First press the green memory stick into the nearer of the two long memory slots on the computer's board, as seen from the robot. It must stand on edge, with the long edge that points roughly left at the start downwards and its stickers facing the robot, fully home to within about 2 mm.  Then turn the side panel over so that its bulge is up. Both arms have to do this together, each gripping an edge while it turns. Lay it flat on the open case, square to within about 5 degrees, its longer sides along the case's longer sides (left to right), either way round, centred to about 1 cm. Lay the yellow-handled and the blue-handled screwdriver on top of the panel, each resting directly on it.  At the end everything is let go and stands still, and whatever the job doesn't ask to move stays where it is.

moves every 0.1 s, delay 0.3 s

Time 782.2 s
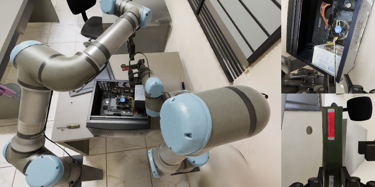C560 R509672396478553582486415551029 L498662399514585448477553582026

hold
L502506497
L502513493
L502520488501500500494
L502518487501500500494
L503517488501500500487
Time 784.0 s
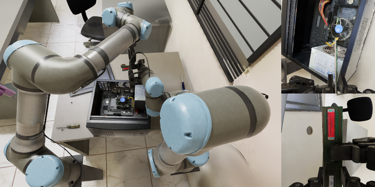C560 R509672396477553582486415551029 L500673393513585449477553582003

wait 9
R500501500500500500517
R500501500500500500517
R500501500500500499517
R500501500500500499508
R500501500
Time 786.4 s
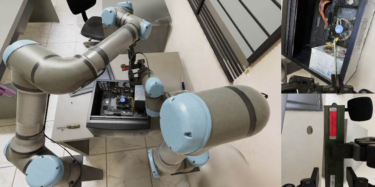C560 R509672396478553582486415551046 L500673393513585449477553582003

R541479496500494500500
R550478505500492500500
R559477511500491500500 L497502493503502500497
R561476511500491500500 L494504486506503501497
R560477511500491500500 L488507472511505501497
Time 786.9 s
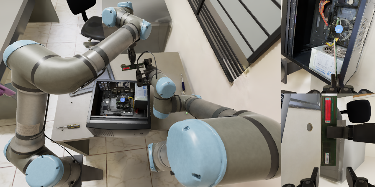C560 R522663393473553580482415550046 L500673393513585449477553582003

R558477512500491500500 L485509466513505502497
R550479510500492500500 L480512453518508502497
R543482508500493500500 L477514447521509503497
R530487506500495500500 L474517439524510503497
R524490505501497500500 L473519439524510503497
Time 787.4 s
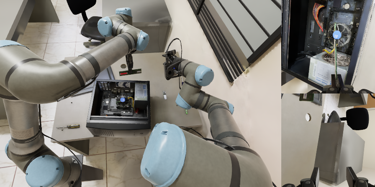C560 R549653398461553575476415547046 L495677381508593463483538591003

R511495502 L476531445520509502497
R505498501 L480542452517508502497
L488556468510504501497
L492561479505502501497
L497557491
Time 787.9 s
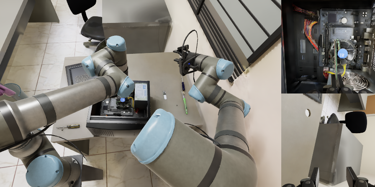C560 R559649400458553574473415545046 L484689355501600496497504600003

L497550492
L498540495
L498537497
L499530499
L499526499
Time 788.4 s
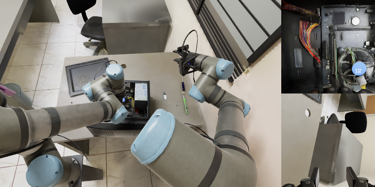C560 R558649400458552574473415545046 L483713349500600500499500600003

L499515498
L498507498
L498501499
hold
hold
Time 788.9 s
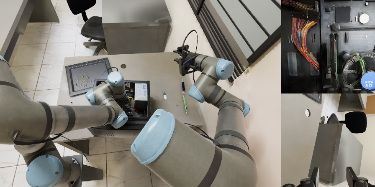C560 R558649400458552574473415545046 L483722349500600500499500600003

hold
L498506499
L497511498
L497516499
L498516499500501500497
L499516500
L499515499
L499509500
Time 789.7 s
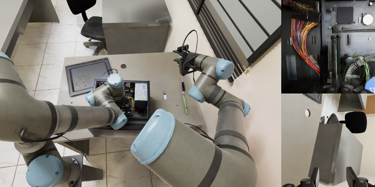C560 R558649400458552574473415545046 L482726348500600500499500600003

L499504499
hold
hold
hold
hold
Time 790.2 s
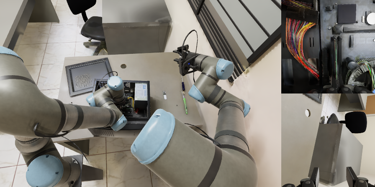C560 R558649400458552574473415545046 L482730348500600500499500600003

L501501500
L501501501
L501502501
L501503501
L501504501
L500504500
L500504500
L500504500
L500504500
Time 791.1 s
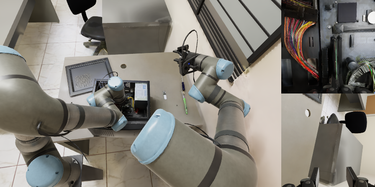C560 R558649400458552574473415545046 L482731348500600500499500600003

L500503500
L500502500
L499502500
hold
hold
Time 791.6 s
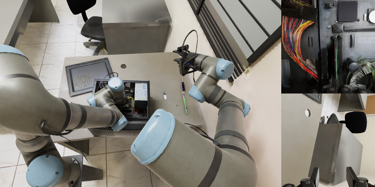C560 R558649400458552574473415545046 L482732348500600500499500600003

hold
hold
L500501500
L500501500
hold
hold
hold
hold
L500501500
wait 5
L500501500
hold
hold
hold
hold
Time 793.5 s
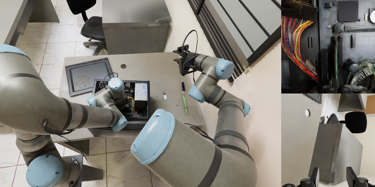C560 R558649400458552574473415545046 L482733348500600500499500600003

hold
hold
L500501500
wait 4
L499501500500500500514
L499501500500500500505
L499501500500500500505
hold
hold
hold
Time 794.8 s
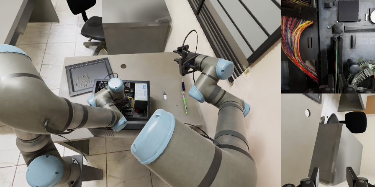C560 R558649400458552574473415545046 L482734348500600500499500600011

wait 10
L500491500
L500483500
L501469500
L501462500
R499500506497499501500 L501448500
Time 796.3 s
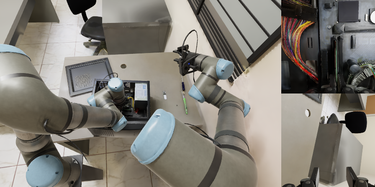C560 R558649400458552574473415545046 L482731348500600500499500600008

R497500513494499502500 L500439500
R494500525489500503500 L500429500
R491501531486500503500 L500426500
R484503540482500503500 L494427508497497499500
R479506545480499503500 L488431516494494497500
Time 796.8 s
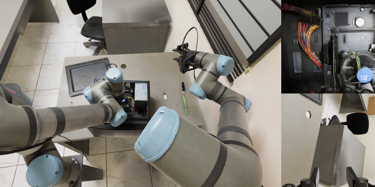C560 R557649404456556570475418551046 L482708348500600500499500600008

R470511549479500501500 L473450534488486495500
R466515549479500500500 L464467545484482493500
R459519546480500498500 L454491554482479491500
R457521543481500497500 L453503552483480489500
R453524537483500495508 L449516549486480488500
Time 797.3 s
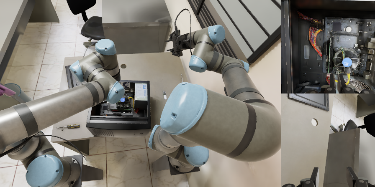C560 R546653424455574550476436573046 L473681359506599488485513598008

R451526534484501494508 L447519546487480488500
R448527528486501493524 L444522541490481488500
R447528525486500492516 L443521540491481487500
R446529520488500491516 L440521536493482487510
R446529518489500491500 L438520534493482487510
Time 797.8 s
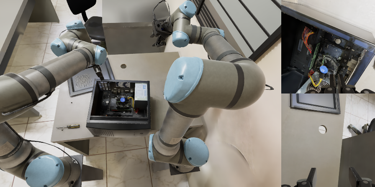C560 R524663441461588528473460588054 L450687381531591472461539583008

R444530513490500491500 L436520529495482487524
R444531510491500491500 L435520527496482487515
R445534505492500490500 L433520523497482487514
R446536501494500490500 L432520521497483488500
R448540497495499490500 L431520516498483488500
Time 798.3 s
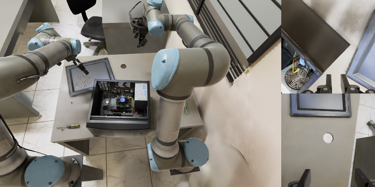C560 R502674448473595513469478593070 L424695395554580476450554568024

R449541495496499490500 L431520514499483488500
R453545494496499490500 L430520509500483489500
R455546494496499491500 L430520507501483489500
R462553494497500492500 L429520502502483490500
R468557495497500493500 L429520500502483489500
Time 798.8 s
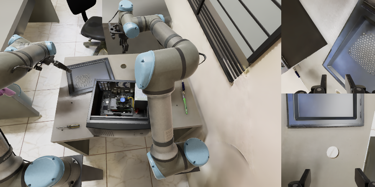C560 R475693446490599504465493594070 L389705403575566494445567550032

R479559497498500495500 L430519496502484490500
R486557499 L432519494502484491500
R495550500 L442516491502486493500
R498545499 L449515492502488494500
R501534499 L463510494502492495500
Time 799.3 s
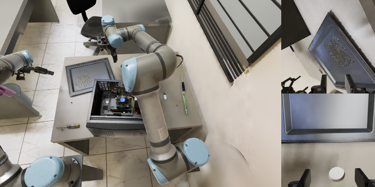C560 R462717445500600500464499593070 L357714403583553517445574538032

R501527499 L472508495501493496500
R501515499 L487504497501496498500
R500508500 L495502499
R500503500
R501503500
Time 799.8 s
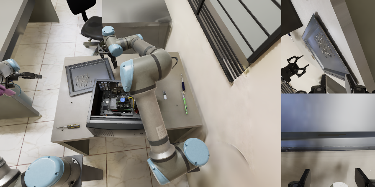C560 R462731444500600500464500593070 L340718400583547530445577532032

hold
hold
hold
hold
hold
hold
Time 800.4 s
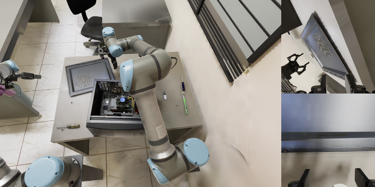C560 R462732444500600500464500593070 L340719400583547530445577532032

R501509500
R501517499
R501525499
R501527499
R498524498
R494518497
R488509495
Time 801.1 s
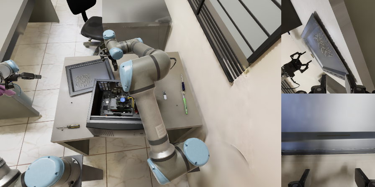C560 R462739444500600500465500593070 L340719400583547530445577532032

R485504494
R479499493
R476499492
R471499490
R471499490
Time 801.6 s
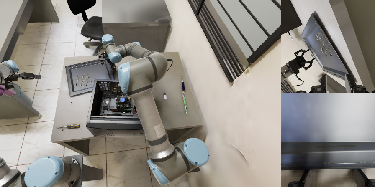C560 R458744442500600500465500594070 L340719400583547530445577532032

R471500489
R471500489
R471500489
R470499490
R473499491
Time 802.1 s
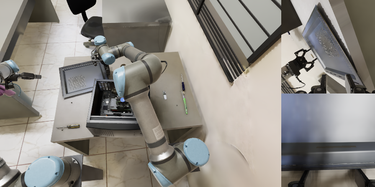C560 R446744438500600500465500594070 L340719400583547530445577532032

R476499491
R486500494
R493500497
hold
hold
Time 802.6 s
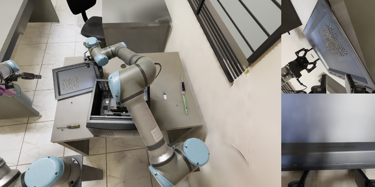C560 R434744433500600500465500593070 L340719400583547530445577532032

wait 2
R502497501 L500502500499501499500
R506496502 L500504500498501498500
R511477504 L501508500497501496500
R514457506 L501510500497501495500
R518437507 L502512501496501493500
R521432508 L502514501496501492500
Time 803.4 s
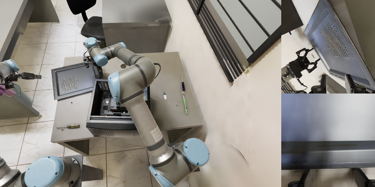C560 R435744434500600500464500593070 L341719400584546529447579531032

R531428504498502501500 L503516500494501490500
R538428499495503501500 L503517500494501489500
R553443485488507503500 L503519500493501487500
R562458474483509505500 L504520500493500487500
R570475464478513506500 L504519500492500486500
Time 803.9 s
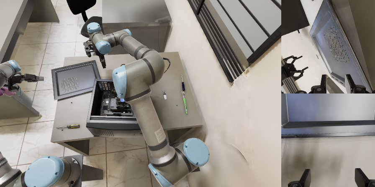C560 R447714436499600497466503594070 L342726400591535524459588525032

R570480461477513506500 L504518499492499486500
R568481454476515507500 L503517500492499486500
R564477451476516509500 L504517499492498487500
R557470446476519511500 L503515500493498489500
R552467444476520512500 L503513499493498490500
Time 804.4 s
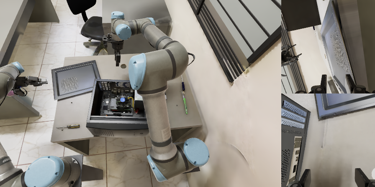C560 R474702423490594469481529594070 L344733400596518521478596515032

R545460442476523513500 L503511500494498492500
R541458441475525514500 L503510500495498492500
R534453442475529515483 L506508501496498494500
R529450444475530516483 L508507501497499495500
R522449451476533517481 L512505502498499498500
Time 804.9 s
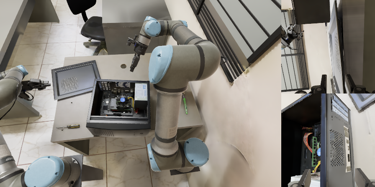C560 R499688398460572443500562578070 L346738400597505523494600504032

R518450457477533517495 L513504503
R514454467478535516500 L514502503
R512456473478535516500 L513499504
R510464482480535515500 L512499504
R510469487481533514500 L511499504
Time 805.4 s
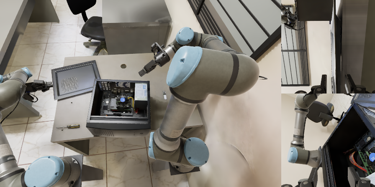C560 R511666375418534453512589543050 L350741400597500525500600500032

R509479494485528511500 L506499502
R508484496487524509500 L502499501
R505491498491518506500
R504493498493513505500 L499498501
R502496499497507502500
